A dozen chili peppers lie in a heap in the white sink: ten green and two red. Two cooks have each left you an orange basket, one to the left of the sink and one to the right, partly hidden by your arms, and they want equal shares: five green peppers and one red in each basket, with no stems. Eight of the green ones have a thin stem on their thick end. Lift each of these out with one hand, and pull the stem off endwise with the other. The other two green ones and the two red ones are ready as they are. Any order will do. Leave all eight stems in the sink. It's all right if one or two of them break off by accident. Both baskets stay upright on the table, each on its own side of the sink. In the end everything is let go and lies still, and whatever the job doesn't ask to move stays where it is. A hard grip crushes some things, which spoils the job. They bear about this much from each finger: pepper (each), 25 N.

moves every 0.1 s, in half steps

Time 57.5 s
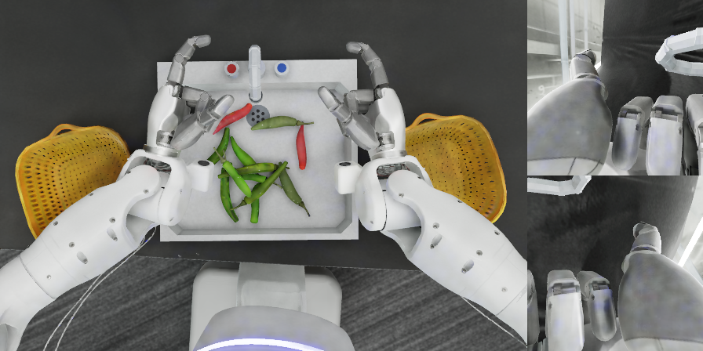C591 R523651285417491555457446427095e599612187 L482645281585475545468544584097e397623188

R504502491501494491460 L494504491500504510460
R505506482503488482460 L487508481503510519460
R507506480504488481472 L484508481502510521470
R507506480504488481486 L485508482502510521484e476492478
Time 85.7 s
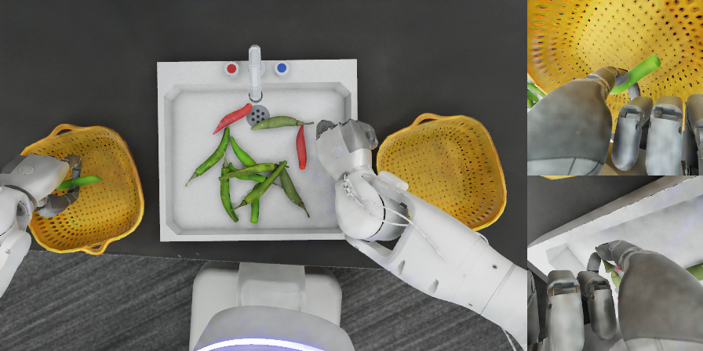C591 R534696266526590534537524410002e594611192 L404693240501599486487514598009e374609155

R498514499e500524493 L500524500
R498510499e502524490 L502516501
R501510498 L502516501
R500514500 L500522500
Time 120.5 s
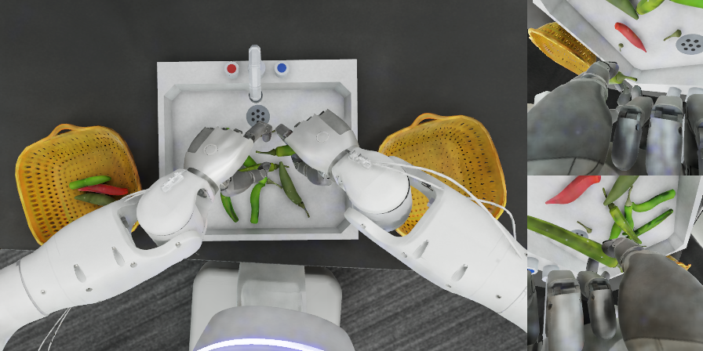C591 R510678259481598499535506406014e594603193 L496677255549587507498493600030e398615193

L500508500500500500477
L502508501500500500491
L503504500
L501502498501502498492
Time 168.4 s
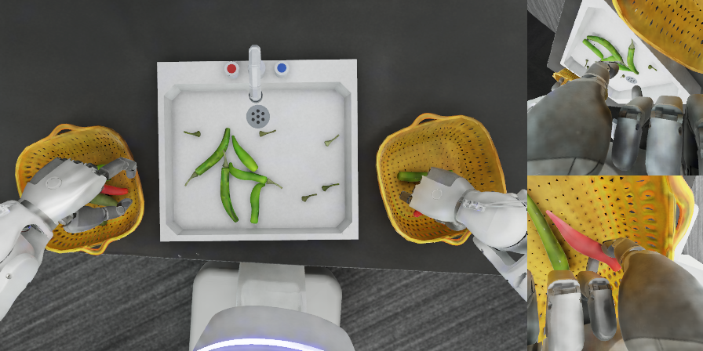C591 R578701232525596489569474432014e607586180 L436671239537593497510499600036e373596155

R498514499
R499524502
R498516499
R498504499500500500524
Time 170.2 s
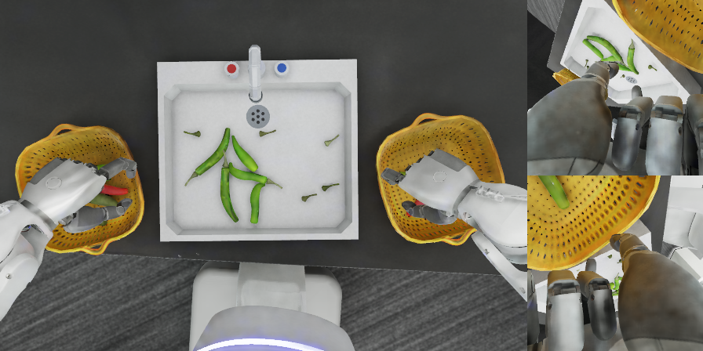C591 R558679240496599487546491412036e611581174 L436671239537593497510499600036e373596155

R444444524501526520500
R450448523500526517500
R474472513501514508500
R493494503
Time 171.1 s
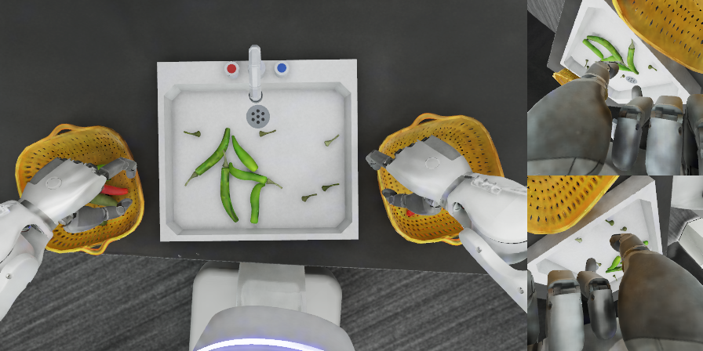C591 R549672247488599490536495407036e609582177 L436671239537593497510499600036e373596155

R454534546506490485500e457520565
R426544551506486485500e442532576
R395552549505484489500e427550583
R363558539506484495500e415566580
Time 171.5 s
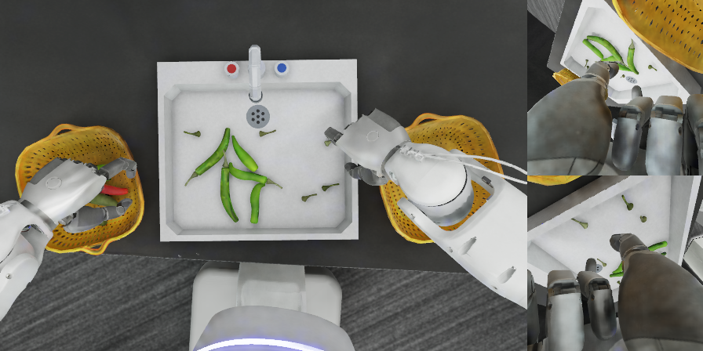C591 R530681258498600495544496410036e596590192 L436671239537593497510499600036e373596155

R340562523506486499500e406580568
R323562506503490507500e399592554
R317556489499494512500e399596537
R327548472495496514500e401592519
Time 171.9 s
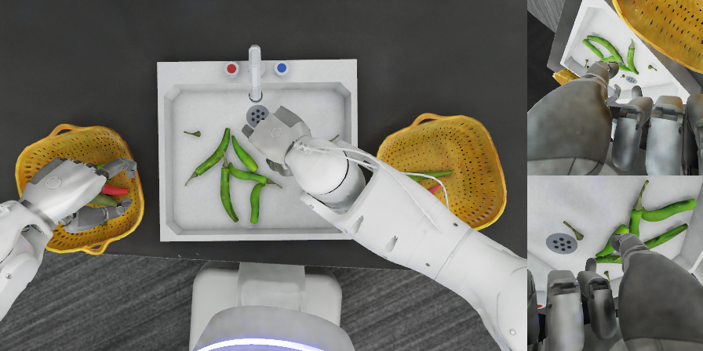C591 R493694259493600496549500413036e575609203 L436671239537593497510499600036e373596155

R343540463494500515500e411582506
R369530460494502513500e423568495
R405520465493502510500e442550492
R446512479495502507500e466530493
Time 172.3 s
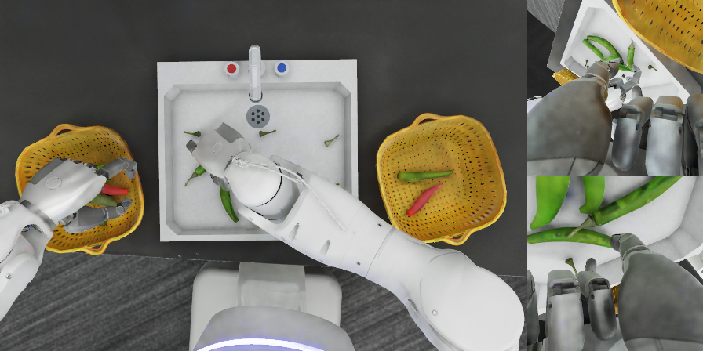C591 R469699252484598492548501412036e561622203 L436671239537593497510499600036e373596155

R481504492e488510496
hold
hold
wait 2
R500510500500502500495
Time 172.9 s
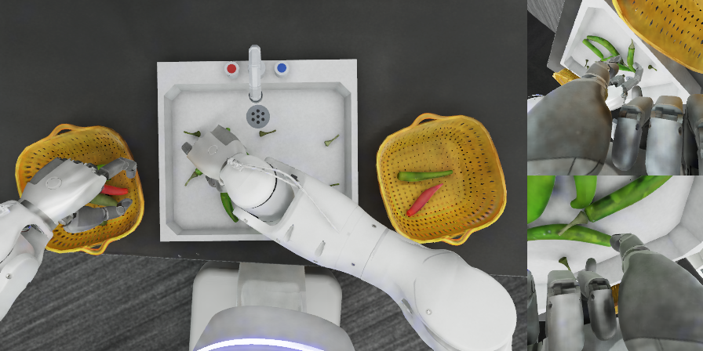C591 R468700252483598491548501412036e559623202 L436671239537593497510499600036e373596155

R500522500500502500495
R498526499
R498524499500502500500
R497518498
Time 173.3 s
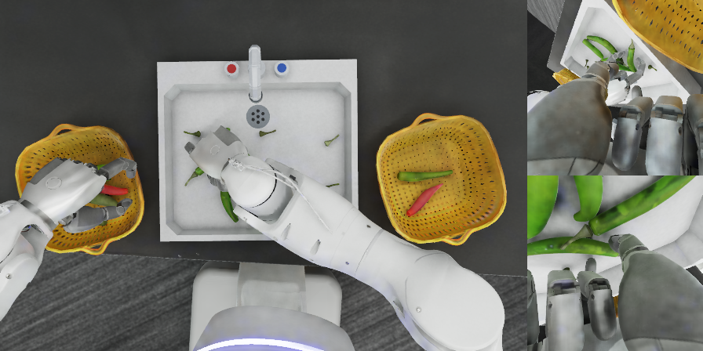C591 R468705252483598492546500411033e558625201 L436671239537593497510499600036e373596155

R498512499
R498508499500500500481
R500506497500500500481
R500502497500498500495
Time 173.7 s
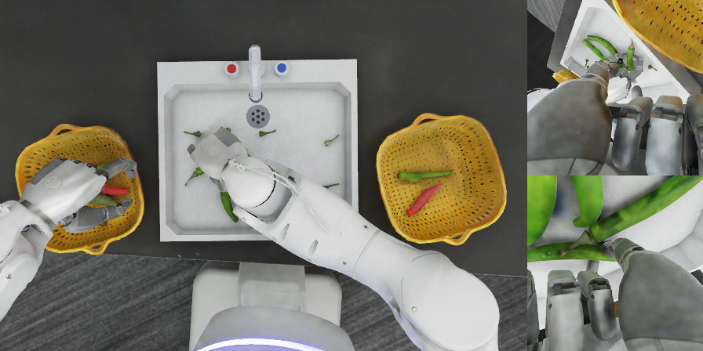C591 R468707252484598492546500411013e557626201 L436671239537593497510499600036e373596155

hold
R500484500
R500466500499502502500
R512448511499514502500
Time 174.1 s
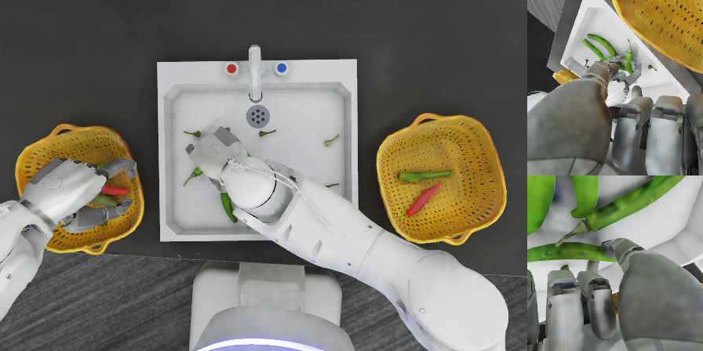C591 R468702252483598492544500410013e560624202 L436671239537593497510499600036e373596155

R522438518499524502500
R529434525499530502500
R535432527499530502500
R535438527499528502500
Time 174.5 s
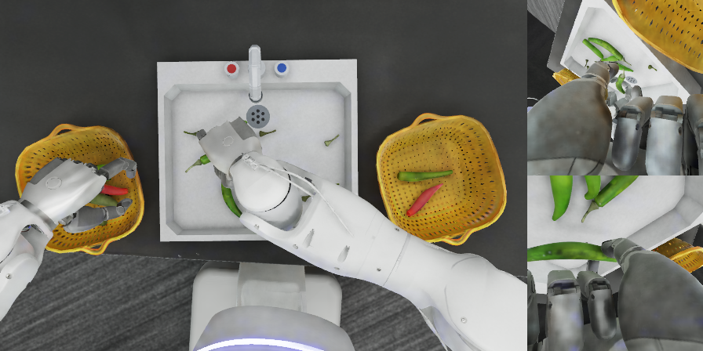C591 R475687257480598495524500403013e567621202 L436671239537593497510499600036e373596155

R532446525499526502500
R515470513499514502500
R503494502
hold
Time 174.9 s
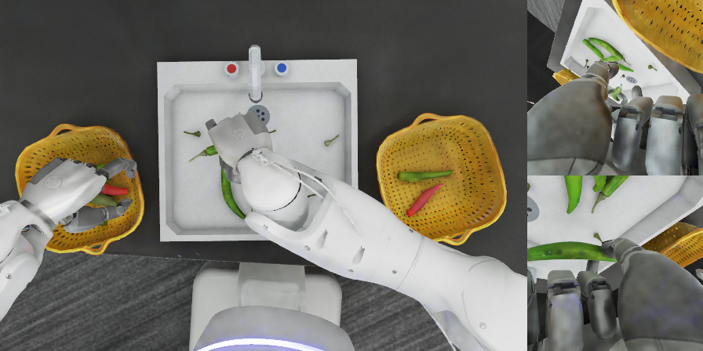C591 R478682260479598496516500401013e570619201 L436671239537593497510499600036e374596156

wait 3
L506498509501496498500e501498508
L523496530503486495500e508492527
L545498551504474488500e517490553
L566508559500462483500e526494574
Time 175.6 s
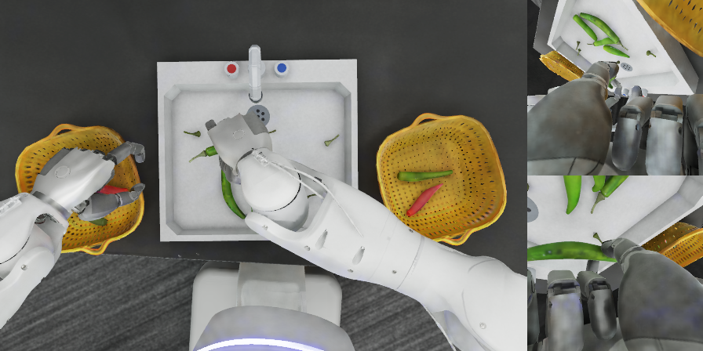C591 R478682259479598496516500401013e570619201 L444670247543590506494497600036e376595163

L583522553492454480500e535506586
L590538536482452477500e541522585
L586548516476454478500e542532576
L570548498475462483500e536532557
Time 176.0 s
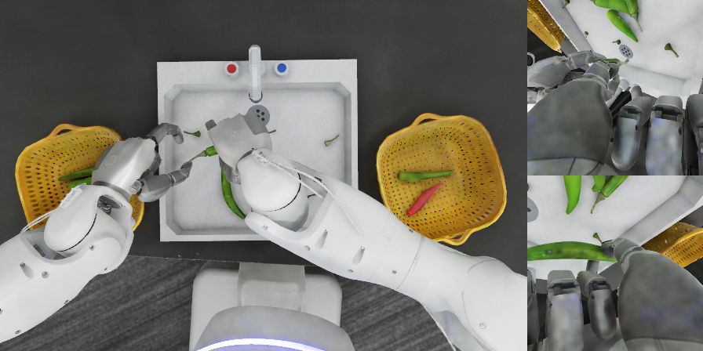C591 R478682259479598496516500401013e570619201 L461678253554583512460513591036e384598179

L544534489482478490500e523524533
L518514495493492495500e509510511
L503502500
hold
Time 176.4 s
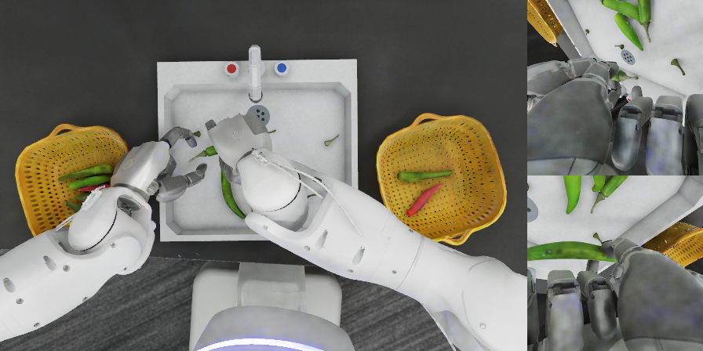C591 R478682259479598496516500401013e570619201 L465681252556582511455519587036e386601182

hold
hold
L500504500500498500477
L500508500499496502477
L498510499499496502493
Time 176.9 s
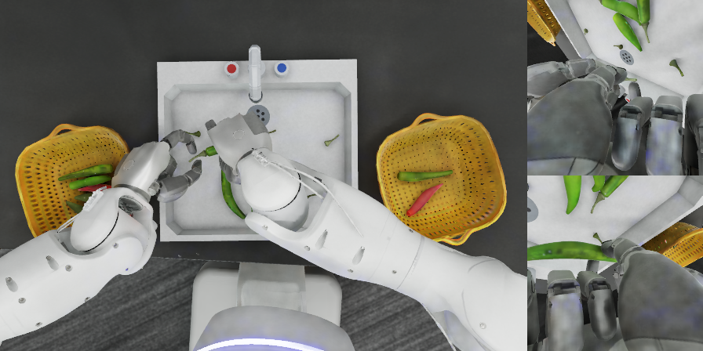C591 R478682259479598496516500401013e570619201 L465681252556582512453519586013e387601183

L498506499
L500502500502498501492e508484510
L500500500502500501492e508484510
hold
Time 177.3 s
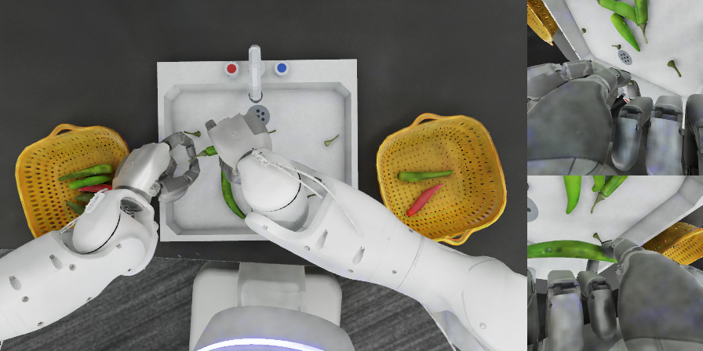C591 R478682259479598496516500401013e570619201 L465682252555583513452519586002e388599184

L500500500500500500505
L500500500500500500505
L500500500500500500505
L498500499500500500505
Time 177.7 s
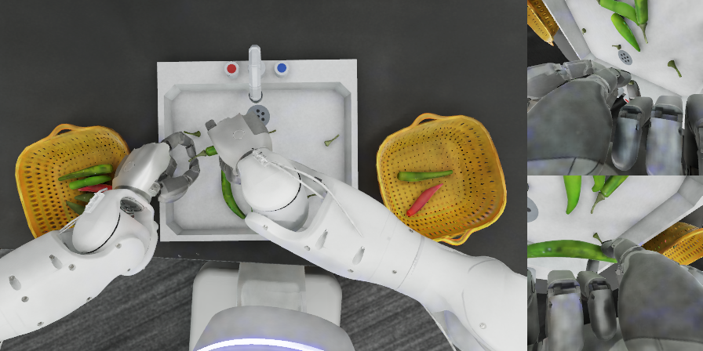C591 R478682259479598496516500401013e570619201 L465682252555583513452519586002e387599184

L497500498500500500505
L495500497
L492500497e503482502
R503500502 L492500497e504478505
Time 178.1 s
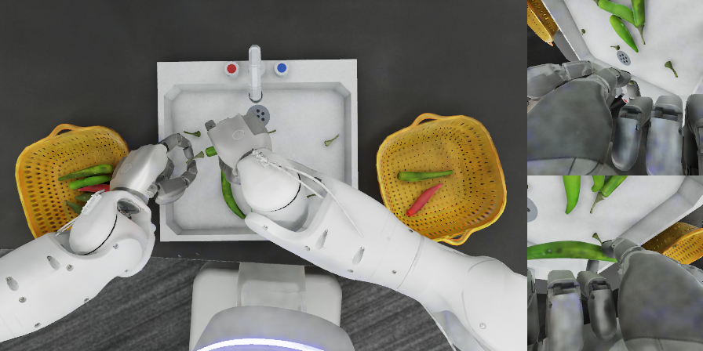C591 R478682259479598496516500401013e570619201 L464682252555583513452519586002e387598184

R505500503 L495496497
R505500503 L495498497
R507500505 L492500497
R507500505 L492500497
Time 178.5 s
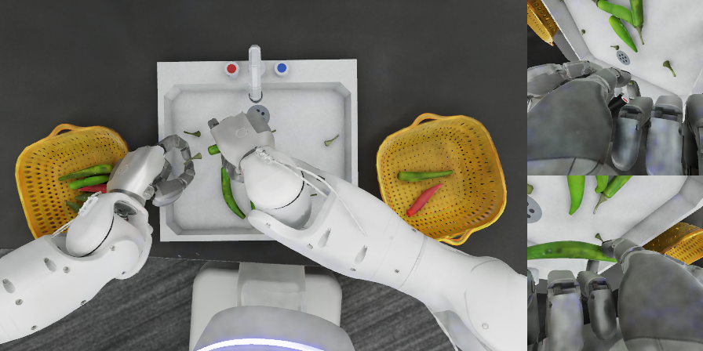C591 R479682260479598496516499401013e571619201 L463682251555583513452519586002e387596183

R505500503 L495500497e507480505
Le507480507
hold
hold
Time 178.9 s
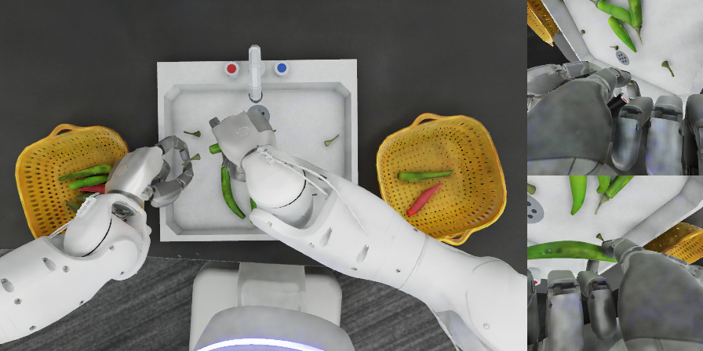C591 R479682260479598496516500401013e572619201 L462682251555583513452519586002e388594184

hold
R512502504e508496499
R542506510e528488495
R581508520500502500500e550478488
R618510526498506499500e570468480
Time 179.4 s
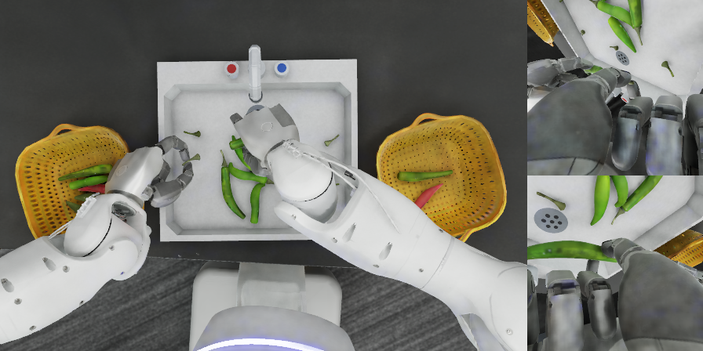C591 R492684263480598496515499401013e579615199 L462682250555583513452519586002e388594184

R647508524497508500500e584460471
R668502517496510502500e594452456
R685496507497514505500e597448441
R685488493497516508500e595448427
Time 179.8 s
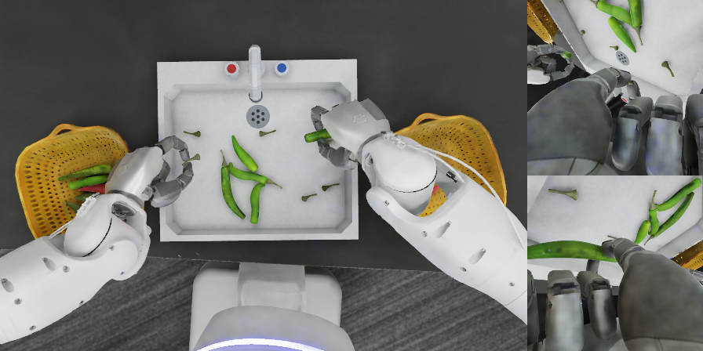C591 R529684265477597495507497400013e598605189 L462682251555583513452519586002e388594184

R683482479498516510500e587450417
R669476467498518513500e576454409
R651474459499518516500e564462408
R624474455501516516500e549470412
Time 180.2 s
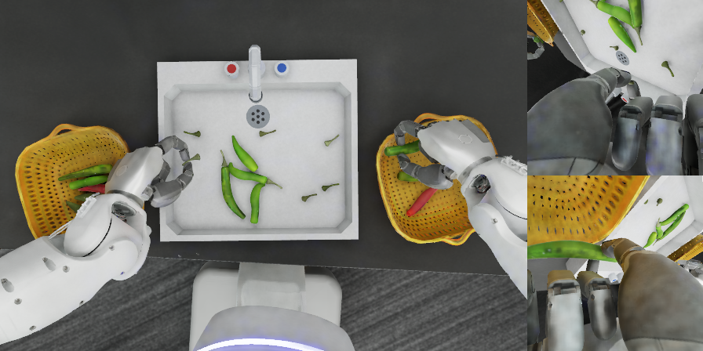C591 R563679257466594497496496400013e614596171 L462682251555583513452519586002e388594184

R597478458502514514500e537478423
R567482466504512512500e523486443
R537488479501506508500e512492465
R513494492e504498488
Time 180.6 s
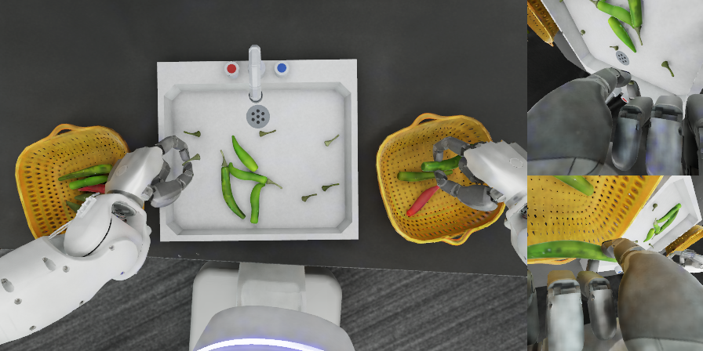C591 R575676251460591501490496401013e618594160 L462682251555583513452519586002e388594184

R503500500
hold
hold
hold
R497508500 L500506507501504506500
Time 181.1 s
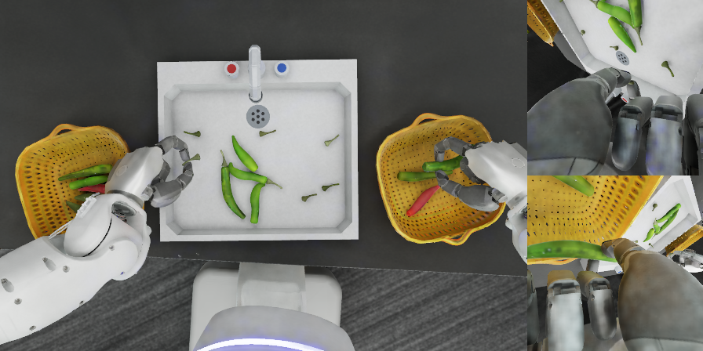C591 R575677251459591501490496401013e618594160 L462682251554583513453518586002e388594185

R500516500 L501514516501508513500
R500520500 L505518518501510516500
R500520500 L506520516502510514500
R500520500 L504520515502510514500e536482532
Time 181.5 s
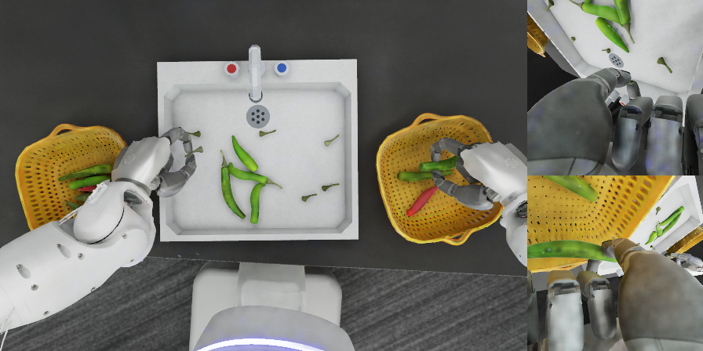C591 R575681251459591501490496401013e618595162 L463686255546588510457512589002e393593190

R500520500 L504520515502512514500e540478533
R497520500 L506514519502512514500
R497520500 L505518518502510514500
R500520500 L505518518502510514500
